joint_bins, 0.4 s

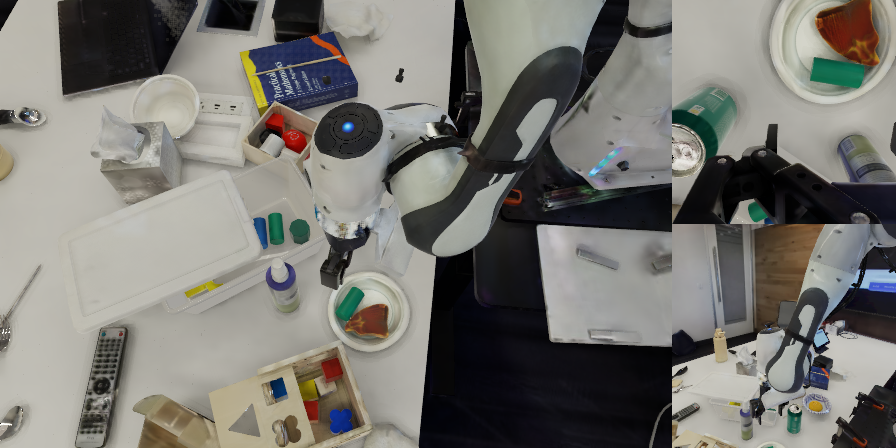R joints 39 27 -7 -138 13 164 37, 415 238 157, -3 0 -100, 31 95 -1, 80. Camera 410 547 894, 3 -45 -89, -100 -8 0

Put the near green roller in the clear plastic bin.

130 144 135 133 139 141 140 233
